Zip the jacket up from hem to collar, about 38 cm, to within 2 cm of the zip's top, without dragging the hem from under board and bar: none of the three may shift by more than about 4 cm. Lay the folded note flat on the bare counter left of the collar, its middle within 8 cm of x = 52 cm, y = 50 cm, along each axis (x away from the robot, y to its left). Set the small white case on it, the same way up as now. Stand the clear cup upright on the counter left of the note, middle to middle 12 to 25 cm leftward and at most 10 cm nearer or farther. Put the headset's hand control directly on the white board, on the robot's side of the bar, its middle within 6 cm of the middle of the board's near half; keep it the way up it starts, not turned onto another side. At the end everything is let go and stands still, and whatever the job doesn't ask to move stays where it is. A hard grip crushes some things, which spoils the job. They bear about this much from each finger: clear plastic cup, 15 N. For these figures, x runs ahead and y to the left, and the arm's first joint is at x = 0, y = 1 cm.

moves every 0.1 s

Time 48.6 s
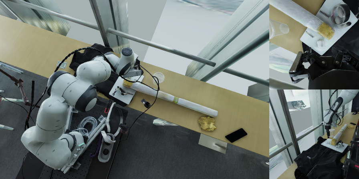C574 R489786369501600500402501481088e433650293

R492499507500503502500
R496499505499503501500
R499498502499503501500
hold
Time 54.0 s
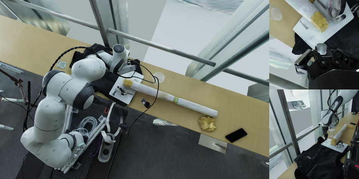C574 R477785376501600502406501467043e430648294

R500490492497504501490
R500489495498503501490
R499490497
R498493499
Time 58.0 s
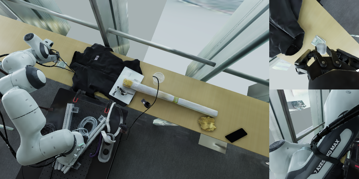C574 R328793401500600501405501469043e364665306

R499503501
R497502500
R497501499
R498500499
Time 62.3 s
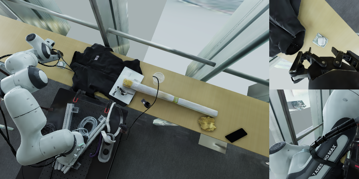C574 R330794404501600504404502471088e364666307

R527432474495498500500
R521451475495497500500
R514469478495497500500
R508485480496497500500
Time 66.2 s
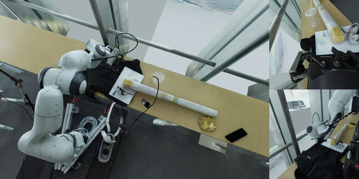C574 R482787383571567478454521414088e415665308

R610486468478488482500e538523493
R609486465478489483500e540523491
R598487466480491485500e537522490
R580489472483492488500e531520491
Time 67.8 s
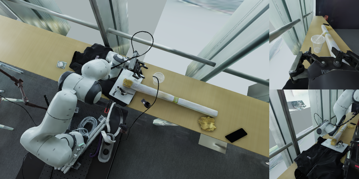C574 R527781365588539472470499405088e432674304

hold
hold
hold
hold
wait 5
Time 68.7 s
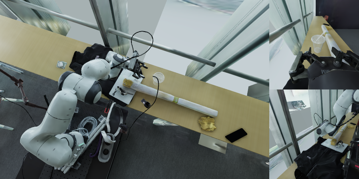C574 R527781365588539473470500405088e432674304

R508506497
R515512495
R521519494
R526525495
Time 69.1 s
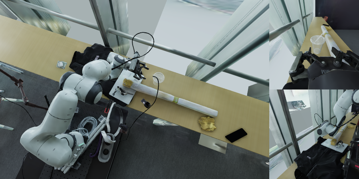C574 R530783363588537471469499405088e433676304

R528529497
R529530499
R528528500501499503500
R528526501501498503500
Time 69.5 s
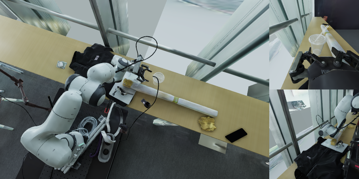C574 R537789360588537470468500405088e436684303

R526522502501498503500
R525519502500498503500
R523516502499497503500
R522514503499497503500
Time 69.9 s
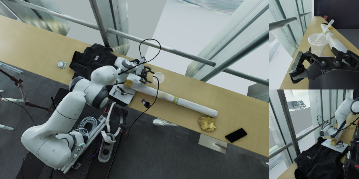C574 R542793358588537470468501405088e438689301

R521513503499497503500
R520513503499497503500
R519513502500497503500
R519513502500497503500
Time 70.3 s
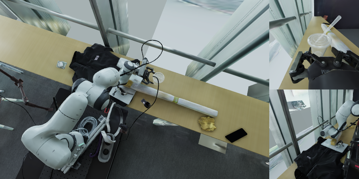C574 R547795357588537470468501405088e440694300

R519513502499497504500
R519512502499497504500
R519512502499497503500
R518512501500497503500
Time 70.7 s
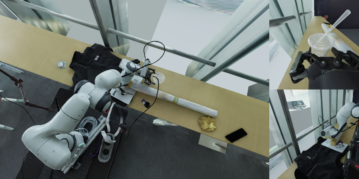C574 R551797356588537470468501405088e441698298

R514511502500497503500
R510509503499497503500
R507507505499497503500
R505506506499497503500
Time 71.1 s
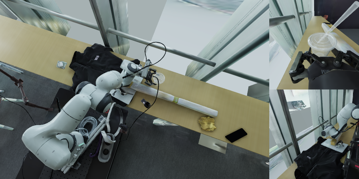C574 R553798356588537470468501405088e442700298

R505505505499497503495
R504505505499497504495
R504505503500498503495
R503504501
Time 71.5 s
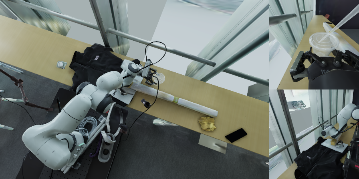C574 R554798357588538472470500405083e442701297

R501503500
R499502500
R498501500
R498500500
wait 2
R499494499
R499489499
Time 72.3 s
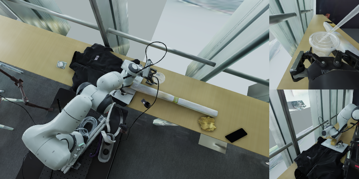C574 R555799357588539473471500404082e442702297

R499483499
R499478499
R497471497
R494466495
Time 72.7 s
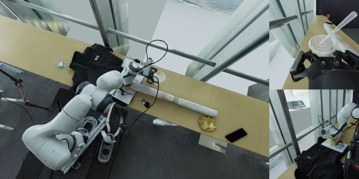C574 R556795359588538473471501404082e443700297

R489459494
R485453493
R473450489498498501500
R462449484498495501500
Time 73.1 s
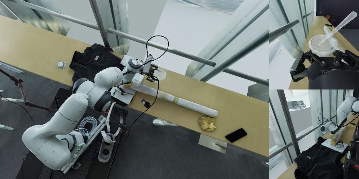C574 R554783360588539474472501404082e442686298

R451451479498492501500
R444451473499491500500
R441451467500490500500
R439451464501490500500
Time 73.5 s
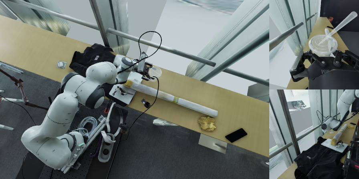C574 R542772360590539482481499402082e437665298

R439451462501490500500
R439450462501490500500
R454462467501493500500
R469473472502496500500
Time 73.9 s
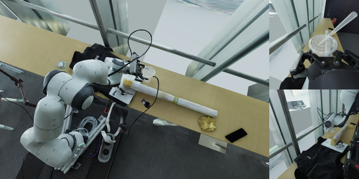C574 R529762356591539489489498401082e430648294

R482484477
R491491481
R495494485
R496494488
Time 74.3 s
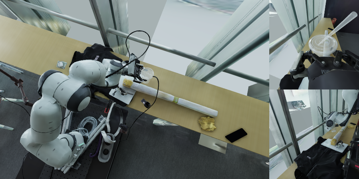C574 R526759352591540491490498400082e428643292

R495494490
R495495493
R496496497
R498498499
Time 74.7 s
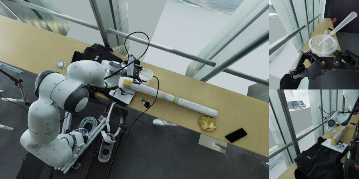C574 R525758350592539492491500400082e427641290

hold
R502502501
R502502501
R502502501
R502502502
R501502502
R502502502
R502502502
R502502502
R496503513500497500500e499504504
R478505544501489499500e492508511
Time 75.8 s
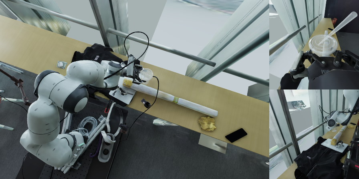C574 R524757351592539493493500400082e425641291

R447507589502477499500e480514521
R404510636503464498500e465520532
R418509610503472498500e470518527
R383512627503465498500e459523531
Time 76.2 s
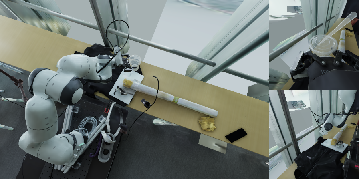C574 R499759384589539523525502403082e417644297

R420510585502475498500e473519522
R373513608503464499500e460524525
R408511576502474500500e472519518
R347515595502461500500e454525521
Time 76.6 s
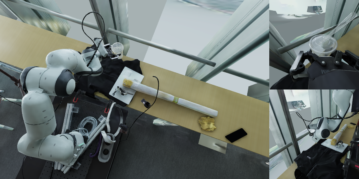C574 R464762412576538553556503417082e406649304

R386511567502472500500e466520515
R325516575502460500500e448527517
R373513551501471500500e462521512
R317517549501460500500e445528511
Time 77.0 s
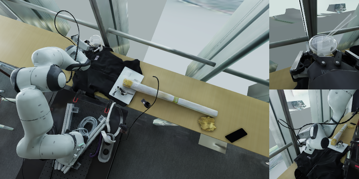C574 R423766430554537575580504441082e393653307

R370513532501472500500e461522507
R320517523500463499500e447528504
R373513514500474499500e463522503
R333517500500466499500e451527499
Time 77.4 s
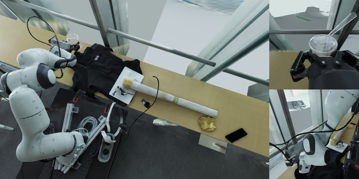C574 R368771437521538590597502477082e377659308

R384513498500476500500e466521499
R356516484499470500500e457524495
R348518472499468499500e453525491
R385513478500476499500e465521493
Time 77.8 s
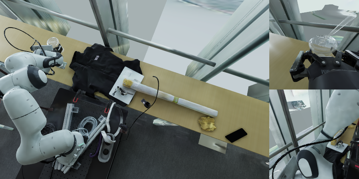C574 R324775430492539592600500509082e364664306

R398512475500479500500e468520492
R430509482500485500500e479516495
R460505492500491500500e489512498
R482502500500496501500
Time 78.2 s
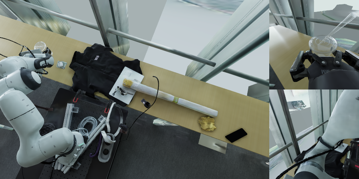C574 R302778423478539589597499525082e356667304

R494500505
R497499505
R497499505
R497499504
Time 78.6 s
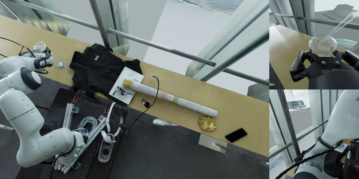C574 R302778424477539589597499525082e356668304

R497500503
R497501502
R498501501
hold
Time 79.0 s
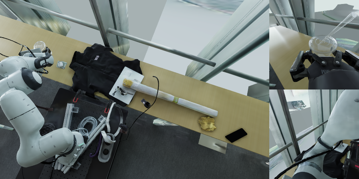C574 R301778424477539589597500525082e356669304

hold
hold
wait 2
R496507503
R492514506
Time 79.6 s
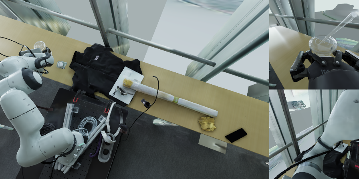C574 R301779425476539589597501525082e357670305

R489521509
R487526512
R486528513
R485528514
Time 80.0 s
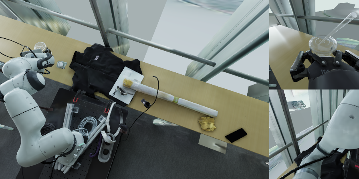C574 R298785427475540589597502526082e356678306

R488521511e490538498
R490518510e490534497
R491515508
R491510506
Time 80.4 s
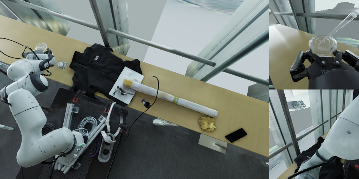C574 R296791429476540588597502525082e355686306

R493509505
R494510504
R496507503501501497500
R497507503501501497500
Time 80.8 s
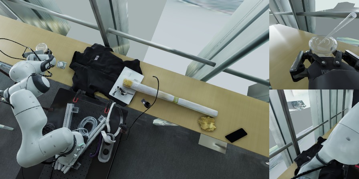C574 R295794430476540589597503525082e354691306

R497508502501500497500
R497507502501500497500e491513494
R497508501502500497500e491514494
R496508501
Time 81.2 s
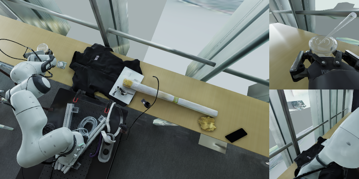C574 R295796430476540589597501525082e354694305

R494507500
R496504501
R497502501
R498500501
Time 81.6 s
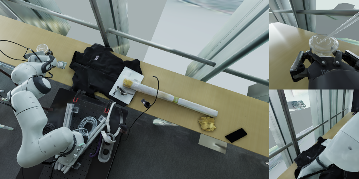C574 R295798430476540589597500526082e353697305

R498499501
R498499501
R497499500
R498500499
